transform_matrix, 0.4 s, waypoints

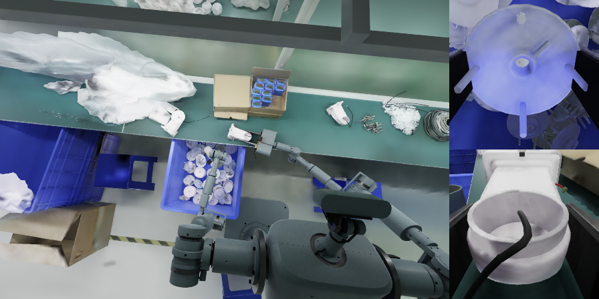R 508 194 440, 23 95 -22, 97 -24 0, 56. L 366 385 214, 0 1 -100, 70 71 0, 71. Camera 220 294 1560, 17 2 -99, 11 -99 0
right matrix: 0.054 0.971 0.231 0.508 0.217 -0.238 0.947 0.194 0.975 -0.001 -0.224 0.440; gripper: 0.056
left matrix: -0.710 0.705 -0.003 0.366 0.705 0.710 0.005 0.385 0.006 0.002 -1.000 0.214; gripper: 0.071

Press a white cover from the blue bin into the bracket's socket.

right matrix: 0.056 0.971 0.232 0.508 0.217 -0.239 0.946 0.194 0.975 -0.002 -0.224 0.440; gripper: 0.016
left matrix: -0.607 0.794 -0.004 0.369 0.794 0.607 0.006 0.340 0.007 0.001 -1.000 0.363; gripper: 0.060
